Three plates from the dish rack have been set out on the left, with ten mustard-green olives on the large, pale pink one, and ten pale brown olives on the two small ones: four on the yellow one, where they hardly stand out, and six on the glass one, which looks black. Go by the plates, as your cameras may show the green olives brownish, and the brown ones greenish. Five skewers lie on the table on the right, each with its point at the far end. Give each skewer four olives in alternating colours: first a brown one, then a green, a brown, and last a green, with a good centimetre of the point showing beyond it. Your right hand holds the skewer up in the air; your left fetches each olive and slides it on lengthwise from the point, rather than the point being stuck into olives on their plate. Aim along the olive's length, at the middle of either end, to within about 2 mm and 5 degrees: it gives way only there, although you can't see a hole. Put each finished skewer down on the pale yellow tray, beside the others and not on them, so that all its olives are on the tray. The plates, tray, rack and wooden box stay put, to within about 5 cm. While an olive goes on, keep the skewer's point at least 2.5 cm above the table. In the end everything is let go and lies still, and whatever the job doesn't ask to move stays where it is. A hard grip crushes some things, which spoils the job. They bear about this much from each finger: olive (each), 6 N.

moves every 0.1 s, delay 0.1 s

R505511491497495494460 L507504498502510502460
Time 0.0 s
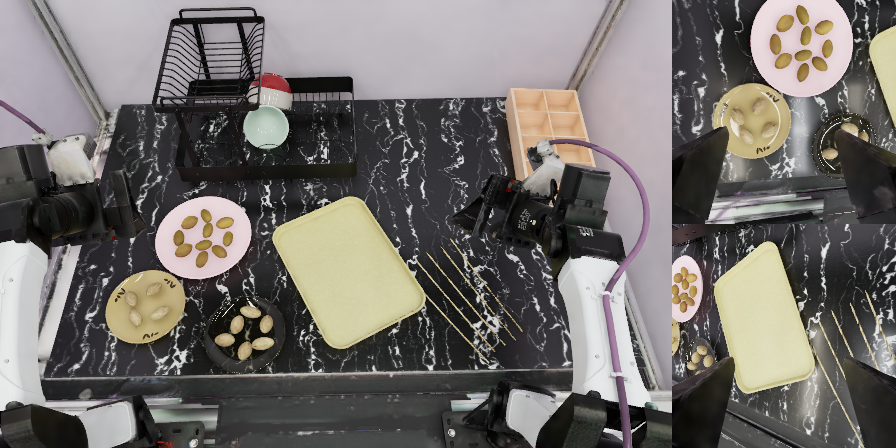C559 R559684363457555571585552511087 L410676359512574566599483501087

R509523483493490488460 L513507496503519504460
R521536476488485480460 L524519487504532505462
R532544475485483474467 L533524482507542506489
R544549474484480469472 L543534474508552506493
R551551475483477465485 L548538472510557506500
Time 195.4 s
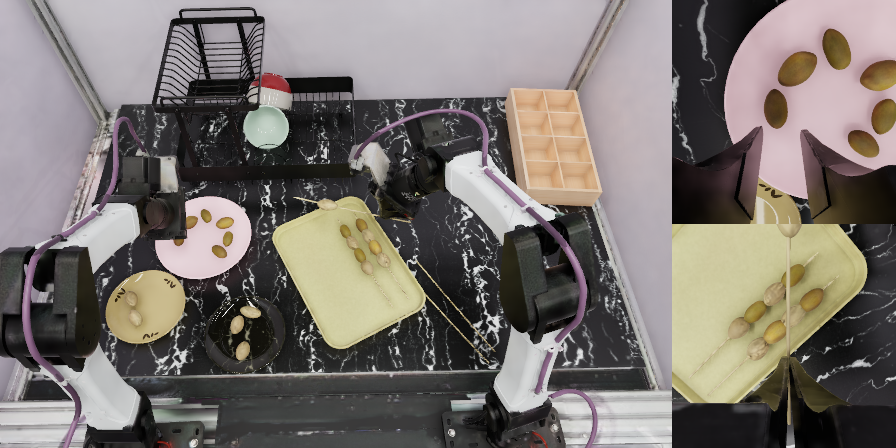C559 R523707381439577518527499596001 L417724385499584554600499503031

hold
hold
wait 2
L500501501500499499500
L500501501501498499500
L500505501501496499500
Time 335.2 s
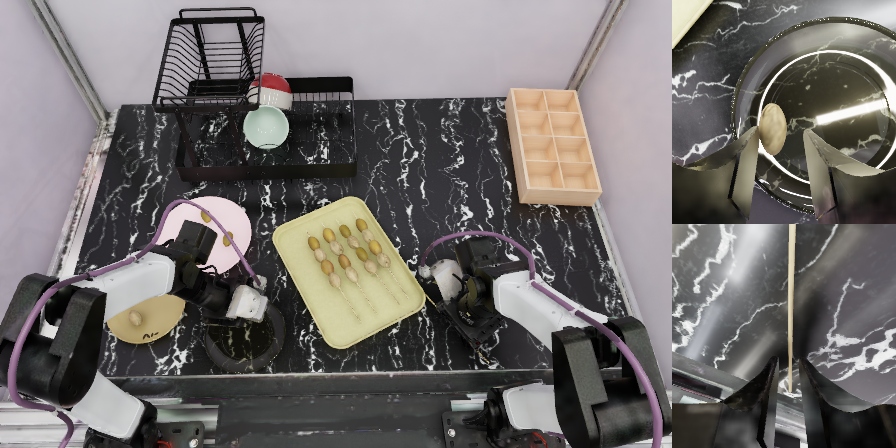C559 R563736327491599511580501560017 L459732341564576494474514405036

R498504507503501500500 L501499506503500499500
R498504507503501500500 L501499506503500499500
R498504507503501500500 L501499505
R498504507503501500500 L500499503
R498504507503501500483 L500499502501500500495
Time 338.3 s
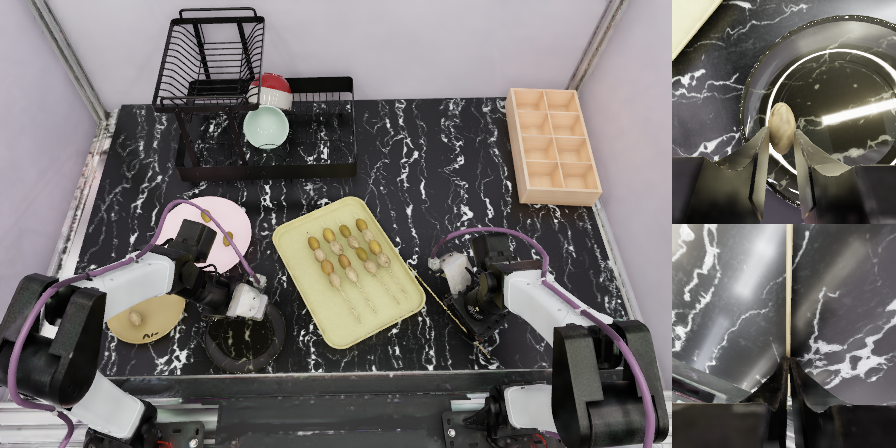C559 R565736330481596518581505558002 L459732343565576496474517405019

R501491519534497517500
R501493516528497513500
R499494514519495507500
R498493512513495504500
R497494510508495502500
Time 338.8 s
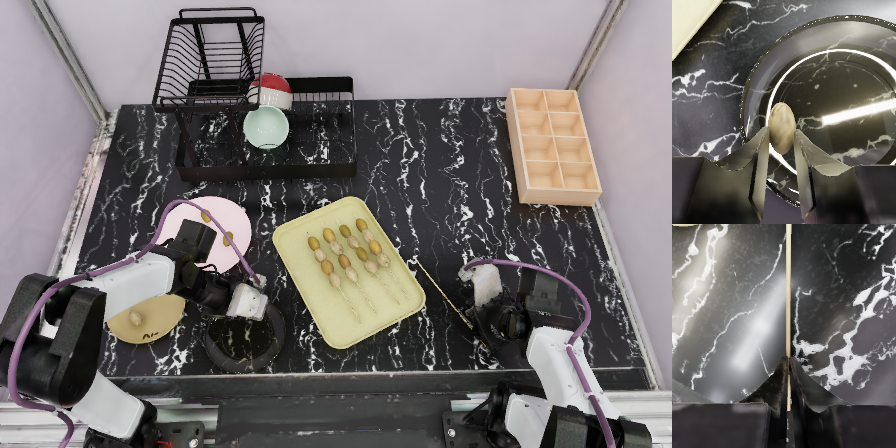C559 R566735333466581548583501556002 L459732343565576496474517405019

R497496507506497501500
R498496507505498501500
R499496506504498501500
R499496505503499500500
R500497504
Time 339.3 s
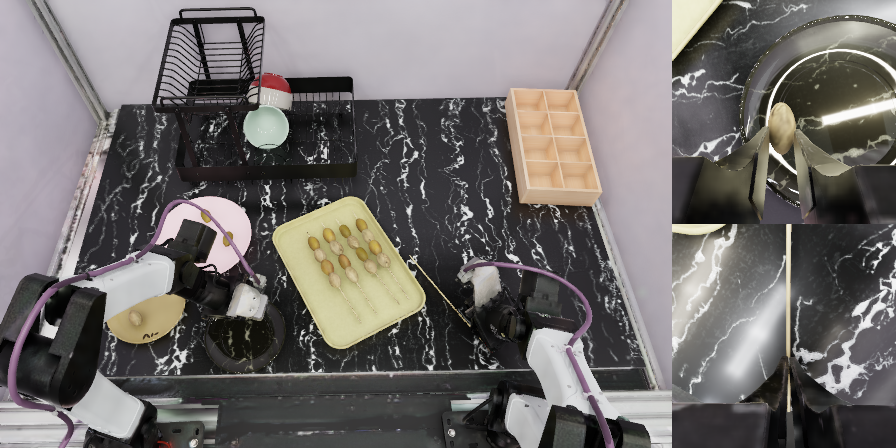C559 R565735334463578550581500559002 L459732343565576496474517405019

R500498503
R500498502
hold
hold
hold
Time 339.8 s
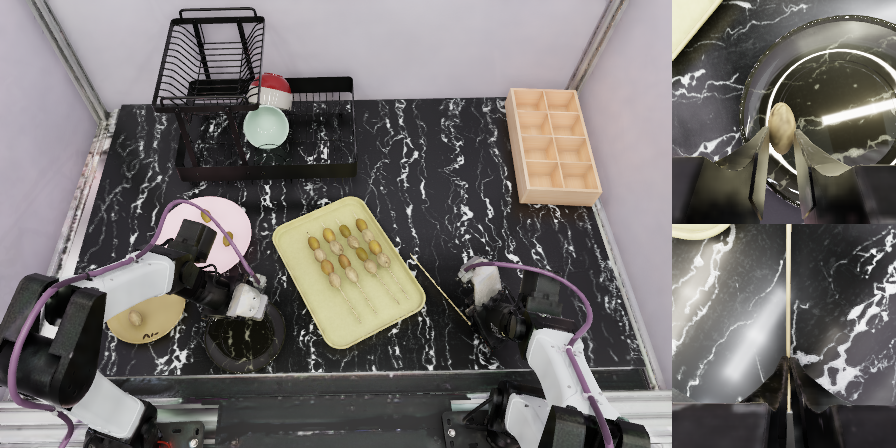C559 R566734335463578551581499559002 L459732343565576496474517405019

hold
hold
R500498495497501501500 L499499497499500500495
R499497491495501501500 L499499495498500501495
R499488494496501501500 L498494494497500501495
R500478501498501500500 L498489493497500501508
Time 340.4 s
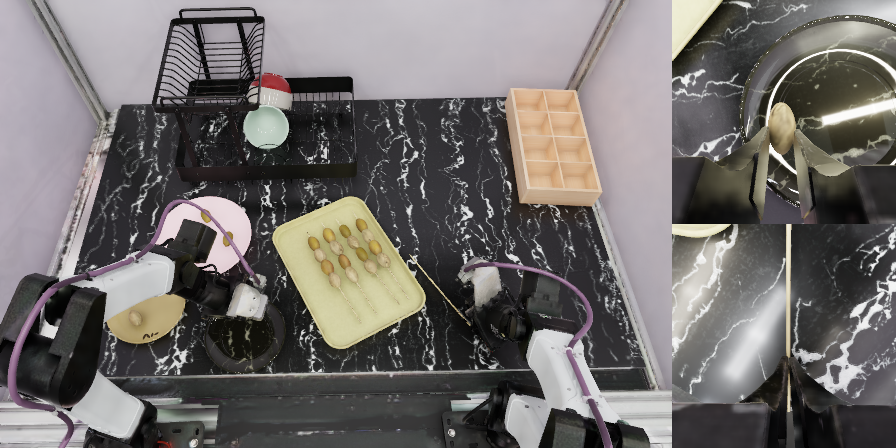C559 R565734334463578550581500559002 L459732343565576496474517405019

R494468515501498499500 L500479501501500500500
R488464524501495498500 L502470509505500499500
R473469531498488498500 L506462528514501497500
R465474536495484497500 L509458543521502495500
R458482540492480496500 L511460558528502494500
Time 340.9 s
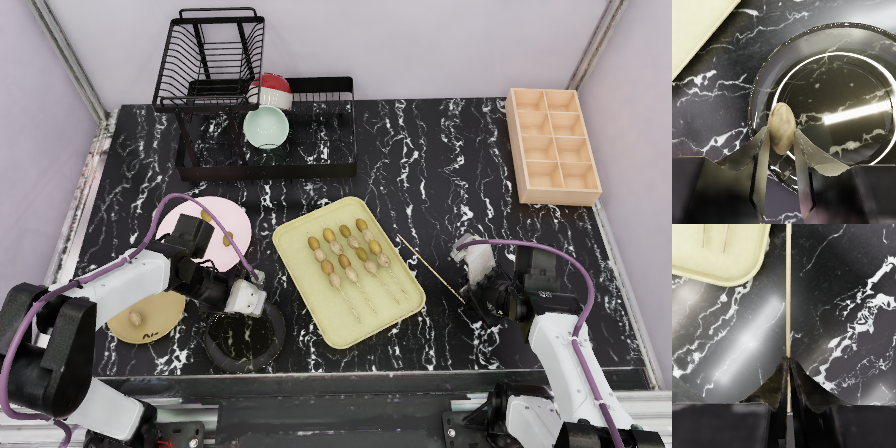C559 R559722342458576550573496568002 L459726344566575498474520406019

R456483544493479495500 L512461569534502493500
R456481548494479495500 L514461579539502491500
R456479549496478495500 L515460586542502491500
R457480550497477495500 L515460589543502490500
R457481549497477495500 L515459589544503489500
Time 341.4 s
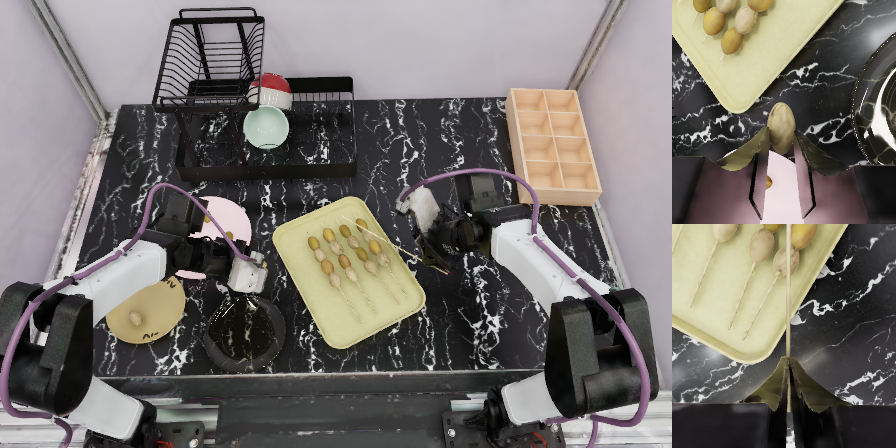C559 R540714363449580530551501586002 L463717365571567520475552418019

R462483543498480496500 L514458587543502489500
R467486537499483497500 L513458584542502490500
R479492519498488498500 L514461573537501491500
R487496508497492499500 L515464563534501492500
R494500498497495499500 L517469544527500493500
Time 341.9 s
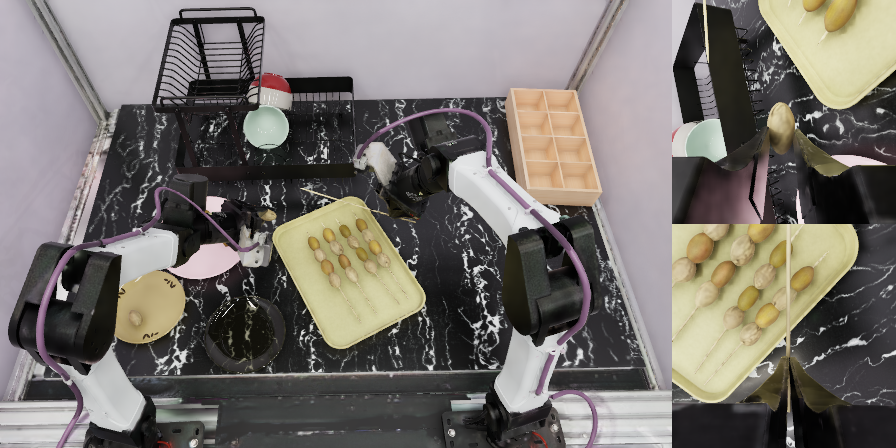C559 R527707382446582521533497594001 L466714389578549540480579442019

R497501495497496499500 L518473531522500494500
R497501495498497499500 L518475519517501495500
R497501496498497500500 L517479512513500496500
R497500498498497500500 L513484508509500497500
R497501498498497500500 L509488506506499498500
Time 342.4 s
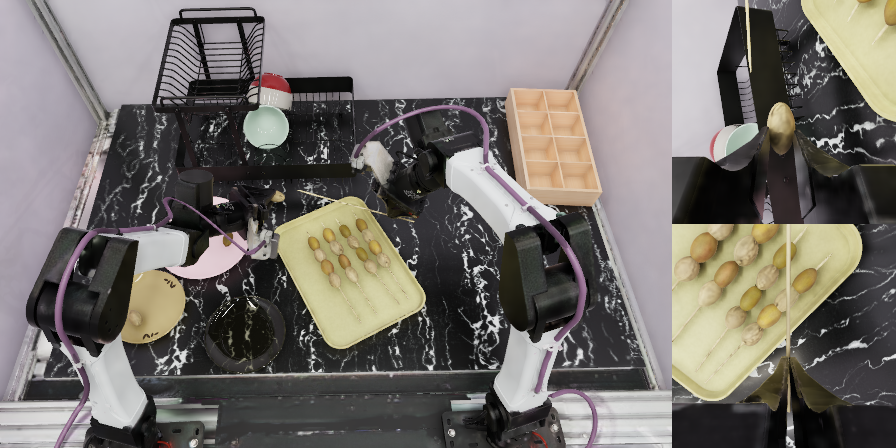C559 R527707382446582519531498595002 L471710396581537546483589458019

R497501498 L504491506504498498500
R498501497 L503493505503498499500
R499501498 L503494505503498499500
L503494505503498499500
L502495505502498499500
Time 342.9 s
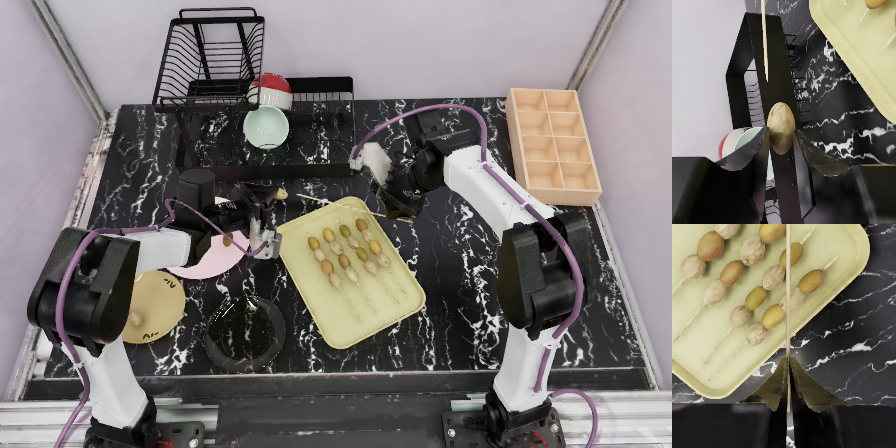C559 R526708381446583516529500596002 L472709396581535546483590461019

L501496504502498499500
L499498504
L498499503
L499500502
hold
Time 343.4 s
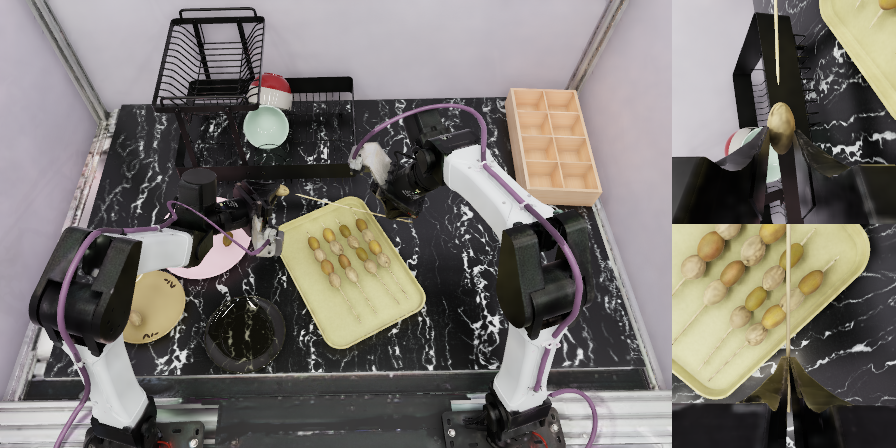C559 R526708381446583516528500596002 L473708397581533548485591462019

hold
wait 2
L503500498
L505499497
L508498496500502500500
L510497496
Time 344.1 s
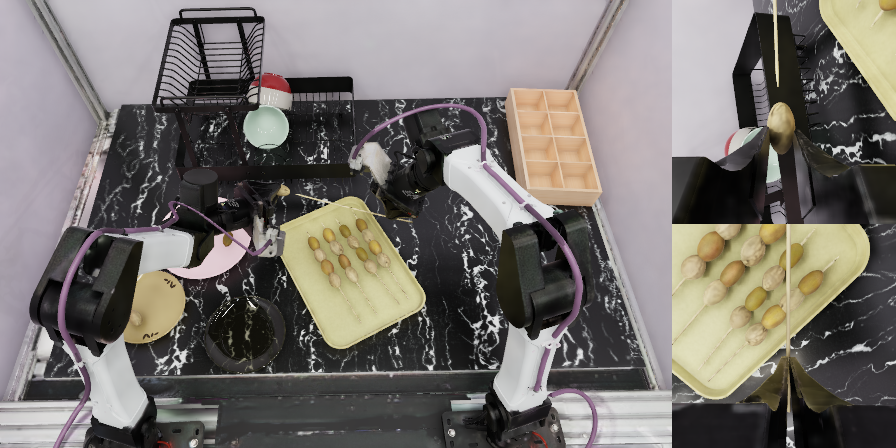C559 R526708381446583516528500596002 L473708397581534548485591462019

L507497497
L504497498500501500500
L501497500
L499496501
L499496501
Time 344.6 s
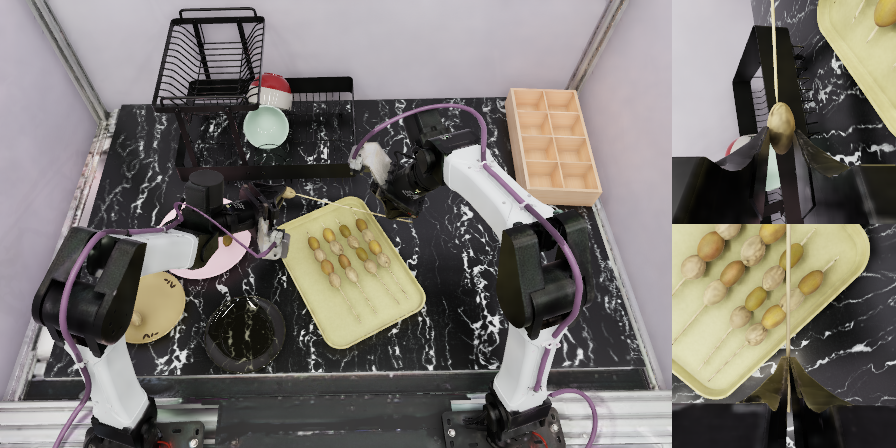C559 R526708381446583516528500596002 L476708396582534547484591462019

L499496501
L499497501
L499497501
L500497500
L500496500
L500496501
L500495501
L501495501
L501494501
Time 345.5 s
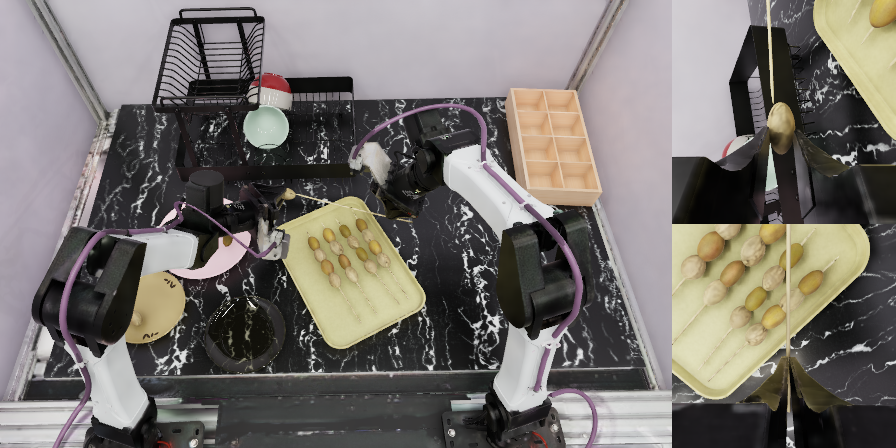C559 R526708381446583516528500596002 L476709396582535546484591461019

L501495501
L500495501
L501496500
L501497499
L501497499
L500498500
hold
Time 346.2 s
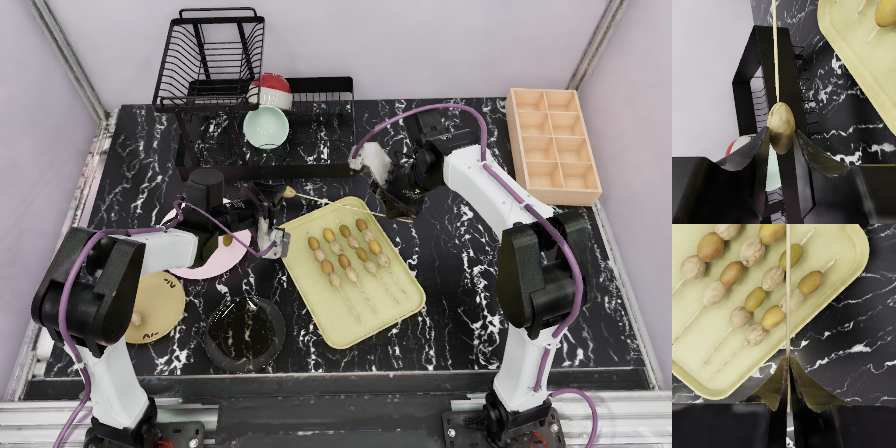C559 R526708381446582516528499596002 L476707396582534547484591462019

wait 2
L504500498501502500500
L506500497
L507500497
L507499497
L510499497501500499500
L512498498501498499500
L516499497500498498500
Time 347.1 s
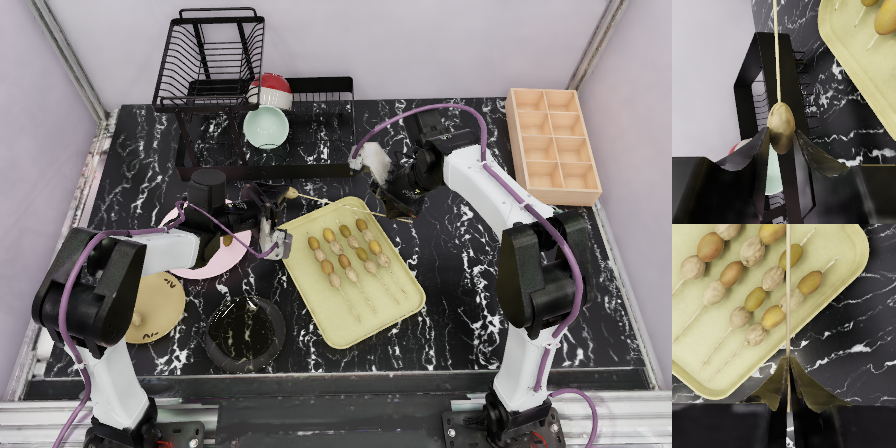C559 R526708381446582516528499596002 L478707395583534545483591463019

L518501495499497498500
L512502497499497499500
L507502499
L502502500
L501502501
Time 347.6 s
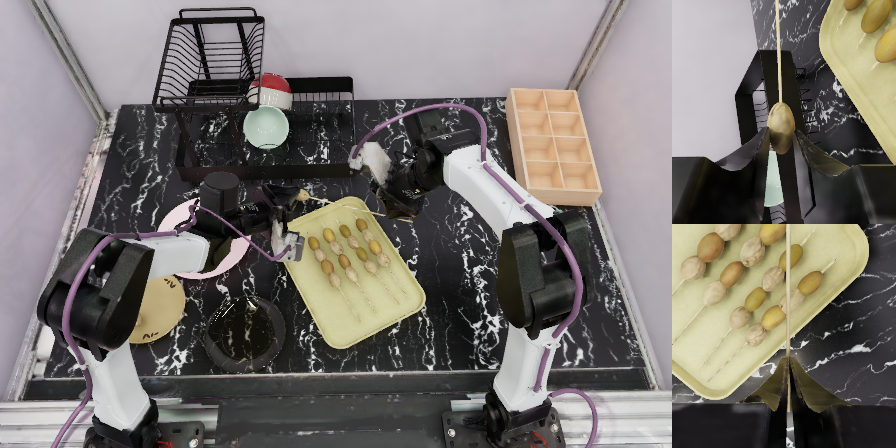C559 R526707381446582516528499596002 L483707394583534545484591462019

L501502501
L501502500
L500502500
L500503500
L500503499
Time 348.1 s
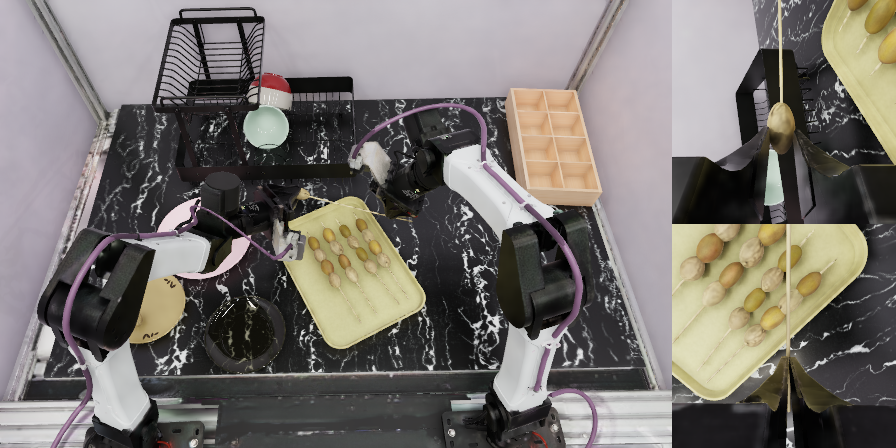C559 R526707382446582517528499596002 L483706394582533547485591462019

L500504499
R501501498 L500504499
R501501498 L500504499
L500504499
L500504499
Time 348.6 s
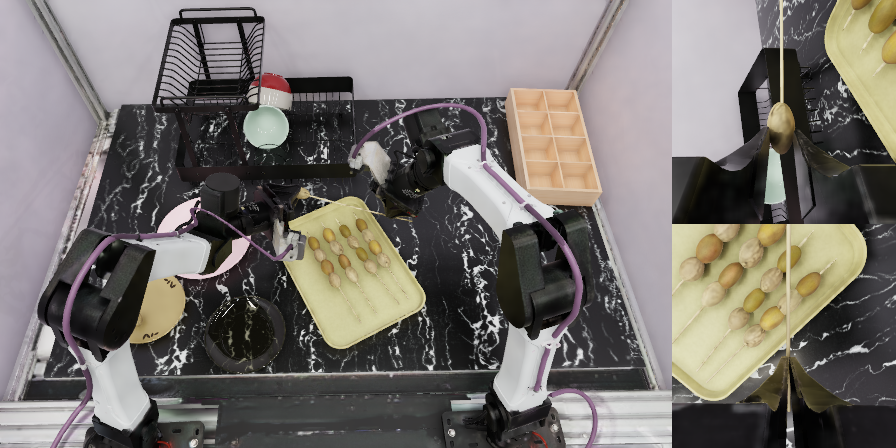C559 R526707382446582517528499596002 L483706394582532547486592463019

L500504499
R501501498 L502504499499499500500
L504504500499498500500
L511504498
L517504496499497500500
L525504493
L530503491499498500500
L529503492499499500500
